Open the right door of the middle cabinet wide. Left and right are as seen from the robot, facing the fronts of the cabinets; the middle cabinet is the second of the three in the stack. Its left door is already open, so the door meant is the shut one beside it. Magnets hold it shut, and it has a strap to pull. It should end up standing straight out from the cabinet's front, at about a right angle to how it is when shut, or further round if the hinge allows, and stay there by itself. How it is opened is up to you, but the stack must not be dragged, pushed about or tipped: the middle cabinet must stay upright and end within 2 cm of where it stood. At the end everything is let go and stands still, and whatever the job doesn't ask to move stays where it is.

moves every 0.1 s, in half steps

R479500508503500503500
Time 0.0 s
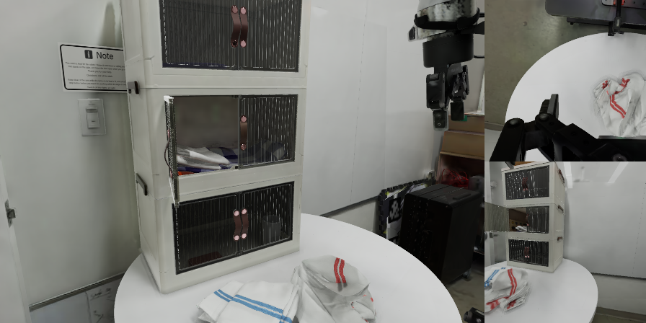C513 R600520395520598502425516435086e626438282

R457500517507502507500
R408500537515504517493
R366500552519506523493
R338500562524508528489
R328498569525510529495
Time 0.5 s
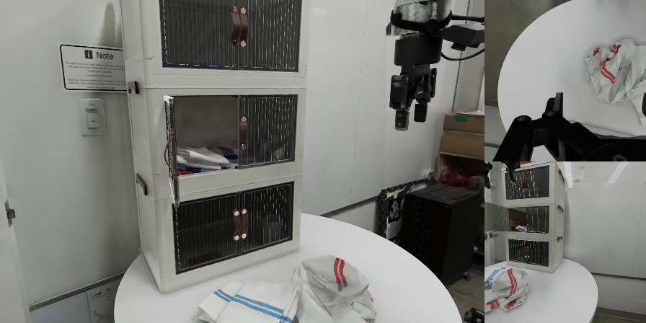C513 R581520402508599513423515438076e625437286

R325496572525510529491
R327496573524510530495
R325496575524510530490
R327496576524510530495
R326496578524510530491
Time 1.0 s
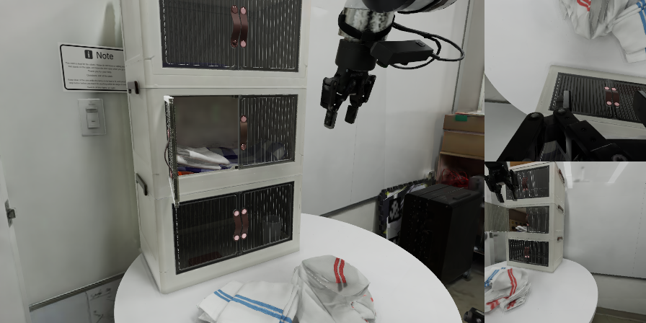C513 R549519414491595531418510444064e619433297

R324496576522510532495
R323496578522510532490
R323498578522510532495
R344498570519508526493
R368498565516508521500
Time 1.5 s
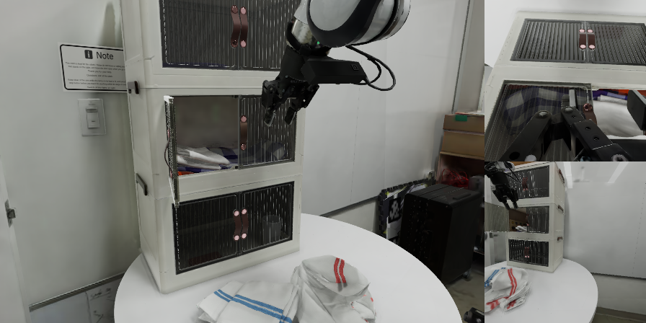C513 R518519425475586545414502448052e607432310

R408496554513506515500
R441494546510506510500
R470492535506504505500
R487490526504504504500
R494490519
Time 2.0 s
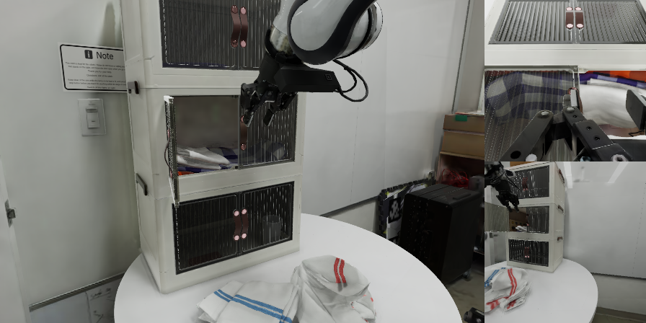C513 R508520429472583548413499450051e602432318

R498490514
R496492513
R498492511
R498494511
R499498507
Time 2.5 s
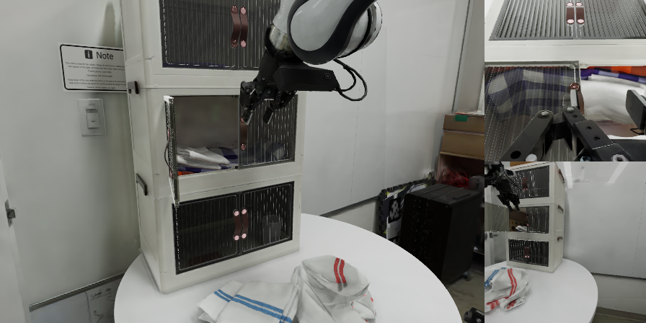C513 R508518431471582549413499451051e602433318

R499500504
hold
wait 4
R496508516
R491518530
R483532553
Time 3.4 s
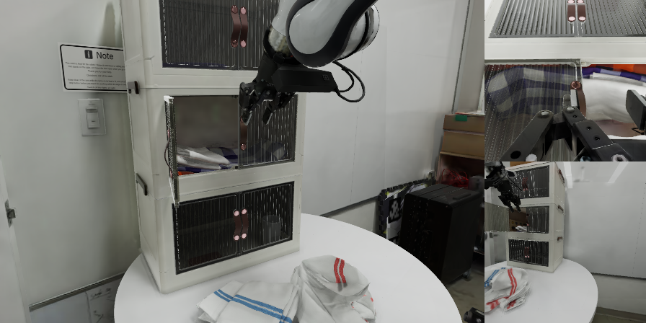C513 R507519433471582550413499451051e600433320

R478544570500498500500
R474548574
R473546573
R472538565
R475530556
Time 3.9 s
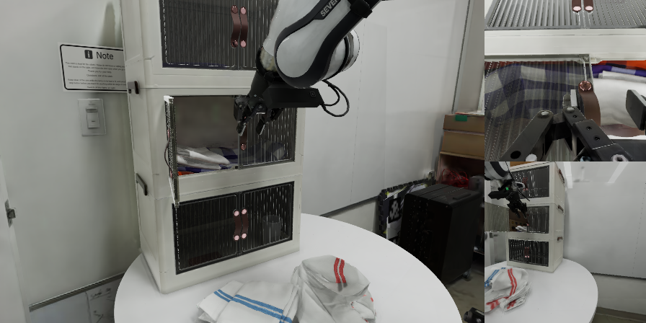C513 R504527444471582549413499451051e594436332

R479520543
R483514533
R488510524501498499487
R492506517501498499487
R495504511501498499460
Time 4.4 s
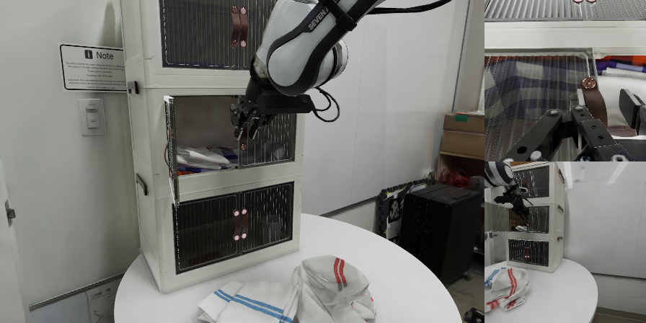C513 R501530449471582549413499451038e591439337

R497502509501498499461
R500500506501498499462
R500500503501498499471
R491500497501498499480
R491500497501498499480
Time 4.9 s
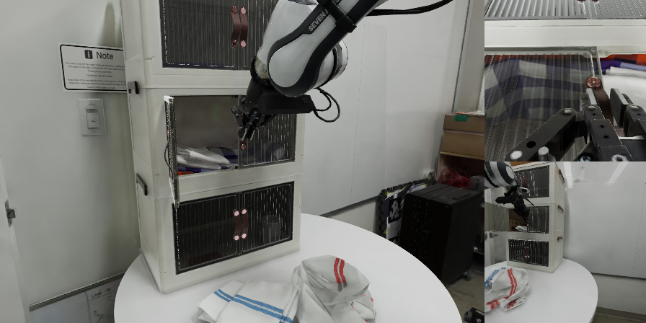C513 R502531450471582550413499451020e591439338

R491500497500498500480
R491500497
R491500497
R491500497
R491500497
R491500497
R491500497
R491500497
R491500497
R500500494500496500490
R507500490500494500490
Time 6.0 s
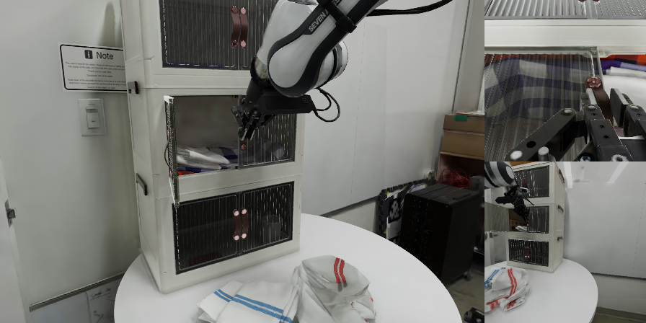C513 R502531450472582550413500450020e591439337

R516500477500486500490
R526500464500478500490
R545500446500468500490
R561502429500462500490
R577502418499460499490
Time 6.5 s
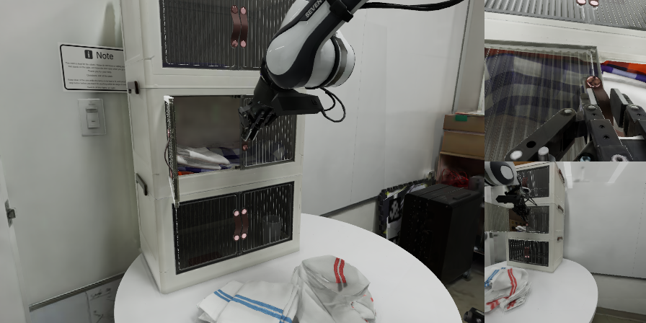C513 R504531447463581545423500436020e593438335

R574502424499468499490
R585502424500466497490
R600502426500460497490
R612502427500452497490
R624502432500448497490
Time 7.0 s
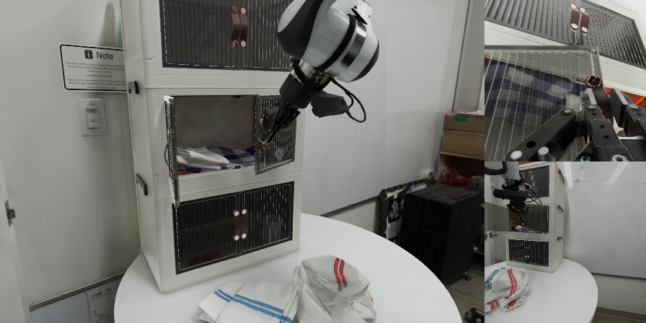C513 R515531437452581534442500419020e599434325

R633502441500446497490
R637502453500446497490
R638502465500448500490
R637502480501448501490
R631502492502450504490
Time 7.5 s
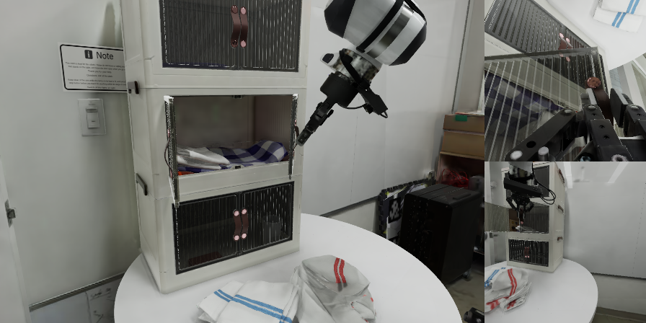C513 R536531431445582515474500403020e605432319

R626502506502450504490
R618502515502448504490
R605502525501448501490
R593502530501446501490
R580502534500448503490
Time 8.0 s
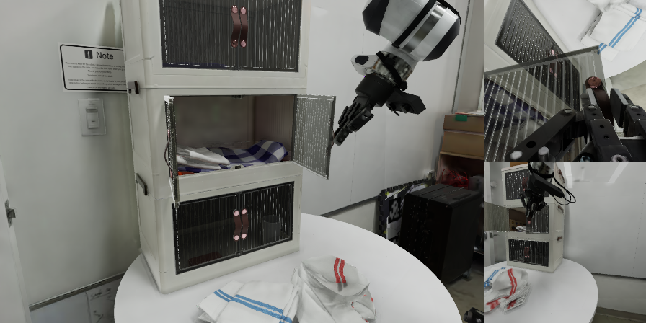C513 R558531434443582499504501400020e608433325

R575502537500448503490
R566502538500454503490
R558502538499458501490
R543502530499466501490
R535502524499472501490
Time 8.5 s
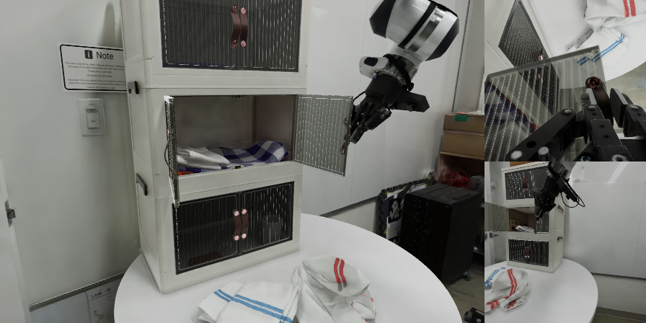C513 R568531441445582486528502404020e608437338

R522500515497482503490
R513500507497490503490
R507500501497494503490
R504500498
R503500497
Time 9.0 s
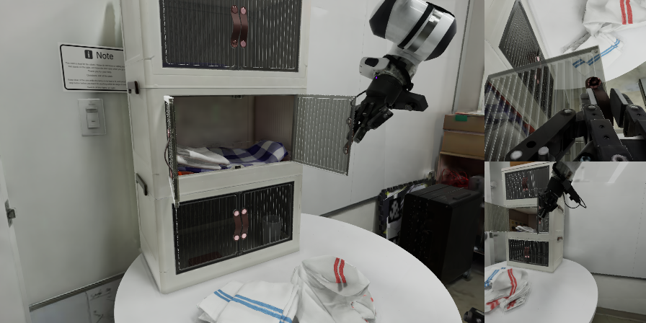C513 R570531443446582483533501405020e608438341

R503500497
R501500496
R501500496
R500500494
R500500494
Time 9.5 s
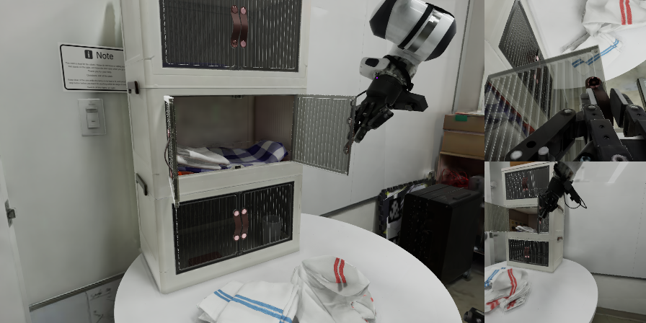C513 R571531443446582482534501406020e608439342

R498500493
R498500493
R498500493
R500500494500500503531
R503500494500500503531
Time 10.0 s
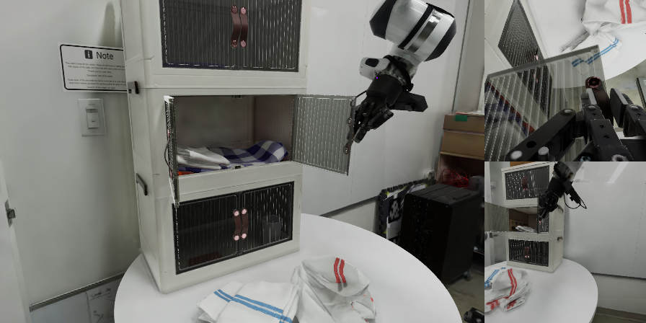C513 R571532443445582481534501406024e608439342

R508498497501500501530
R511492505503500500522
R527480506503502500513
R543472507
R558462500
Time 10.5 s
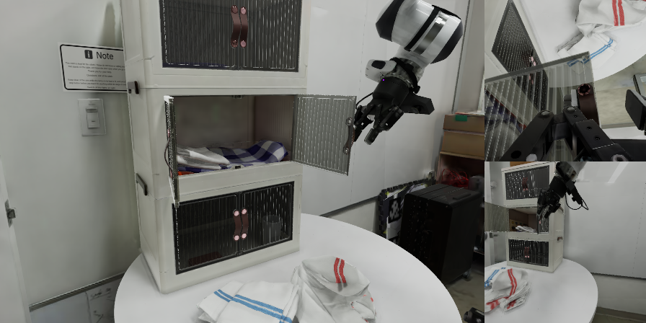C513 R575532441444580479534499406050e609439343

R565456489
R560454477506500497500
R551454469507498496500
R537460466507498496500
R527468465507500496500
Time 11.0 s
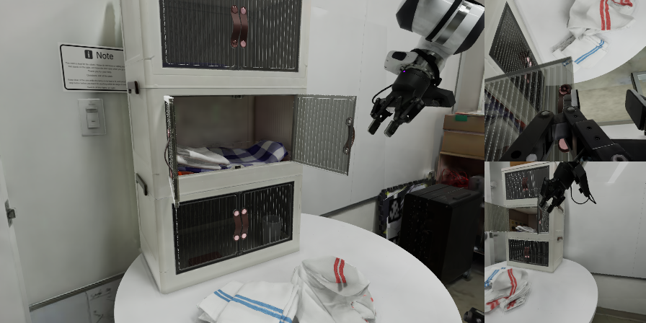C513 R585527438443580479534500406050e611437339

R519476471507500496500
R515482475505500494500
R511484483505500494500
R508486488505500494500
R507488493505500494500
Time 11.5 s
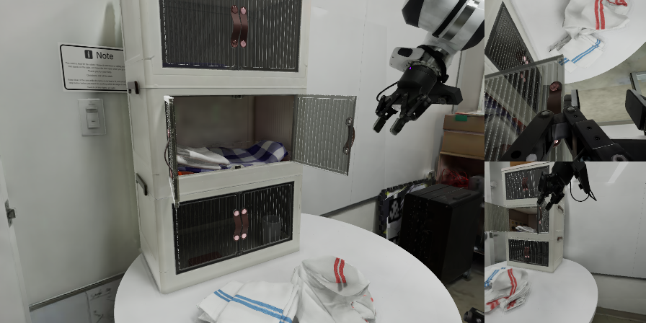C513 R586525435443580480534500406050e612436336

R507488493505500494500
R505488494505500494500
R504488496506500497500
R501492499
hold
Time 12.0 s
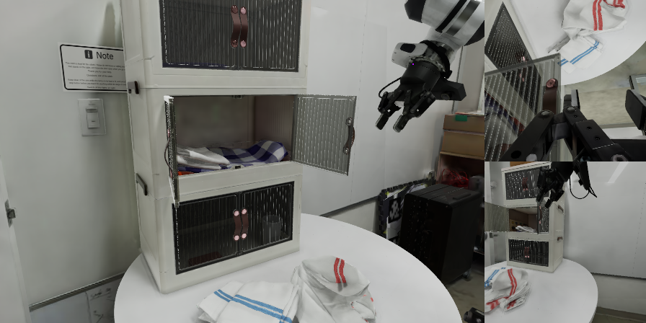C513 R587523434444581481534501406050e612435334

R499504504
R497506506
R499506504
R499504504
R502502504
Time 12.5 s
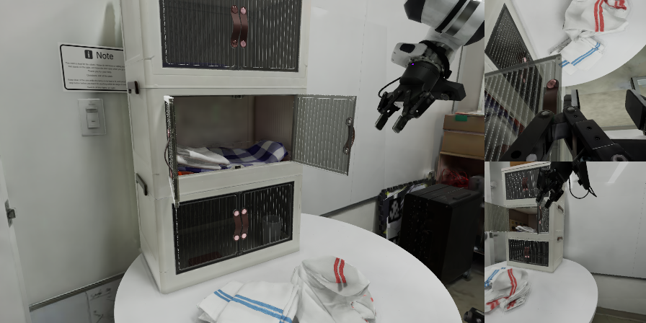C513 R587524434445581482534502406050e612435333

hold
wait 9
R500498503
hold
hold
hold
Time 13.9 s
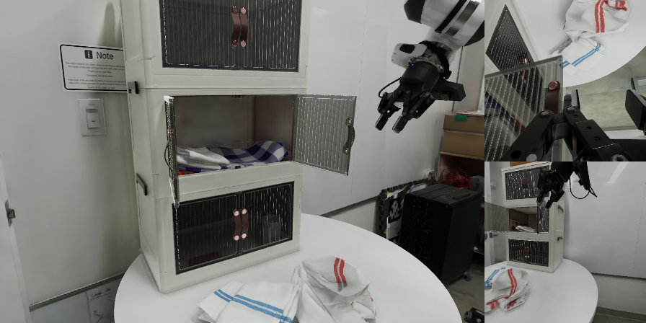C513 R587524435445581482534502406050e612435334

hold
hold
hold
hold
hold
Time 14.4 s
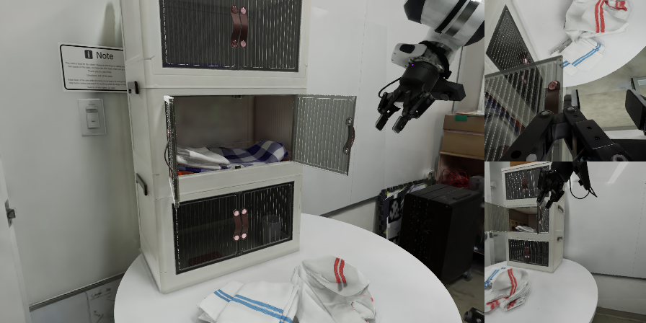C513 R587524435445581482534502406050e612435334

done
